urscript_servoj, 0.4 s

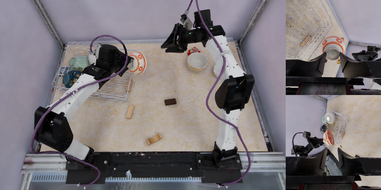R joints 12 121 125 -49 -46 32, 470 -71 272, 32 81 -48, 16 -55 -82, 39. L joints -24 87 73 -20 -5 -71, 415 108 229, 78 -25 -57, 39 -52 76, 48. Camera -162 16 957, 48 3 -88, 0 -100 -3
servoj([0.2103, 2.1097, 2.1734, -0.8473, -0.8043, 0.5669]) # right
rq_move(142) # right
servoj([-0.4113, 1.5189, 1.2668, -0.3434, -0.0905, -1.2361]) # left
rq_move(114) # left

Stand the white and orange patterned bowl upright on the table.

servoj([0.2375, 2.0496, 2.0514, -0.6401, -1.0266, 0.8102]) # right
rq_move(139) # right
servoj([-0.3615, 1.4345, 1.0556, 0.0620, 0.1584, -1.3520]) # left
rq_move(238) # left
